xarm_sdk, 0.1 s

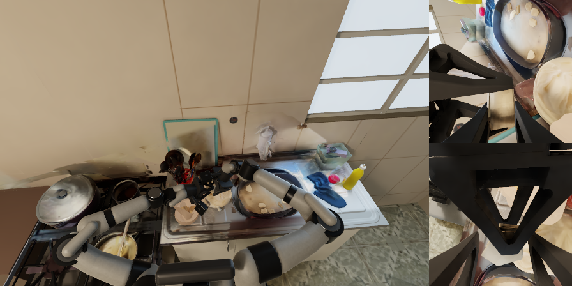R 373 -64 424, -9 49 -87, 95 29 7, 48. L 373 -52 425, 31 -81 -49, -17 46 -87, 23. Camera -129 -46 1221, 70 -4 -71, -8 -100 -2
right.set_servo_cartesian([373.3, -63.8, 423.5, 175.5, -29.6, 109.4])
right.set_gripper_position(451)
left.set_servo_cartesian([373.0, -52.3, 425.0, -119.6, 0.3, -159.5])
left.set_gripper_position(220)

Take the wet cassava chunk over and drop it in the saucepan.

right.set_servo_cartesian([374.6, -66.8, 422.1, 175.6, -29.7, 109.2])
right.set_gripper_position(456)
left.set_servo_cartesian([373.6, -49.6, 424.8, -119.8, 0.0, -159.4])
left.set_gripper_position(0)
